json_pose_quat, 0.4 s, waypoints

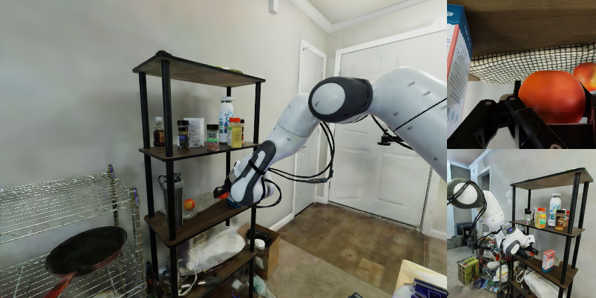R 782 -18 -240, 71 -2 -70, 3 100 0, 57. Camera 126 541 149, 74 -65 -17, -66 -75 1
{"arm": {"position": [0.782, -0.018, -0.240], "rotation": [0.388, 0.013, 0.922, -0.006], "gripper": 0.057}}

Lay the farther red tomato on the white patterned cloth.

{"arm": {"position": [0.858, -0.008, -0.271], "rotation": [0.431, 0.006, 0.903, -0.002]}}
